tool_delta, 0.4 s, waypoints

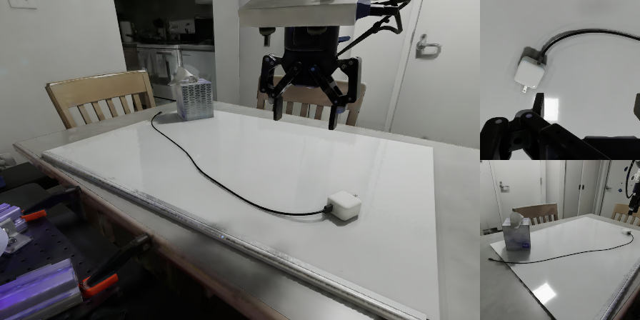R 102 140 417, 2 100 1, -84 1 55, 88. Camera 302, 0 44 90, 100 1 0

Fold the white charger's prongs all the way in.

R465436563499502489500
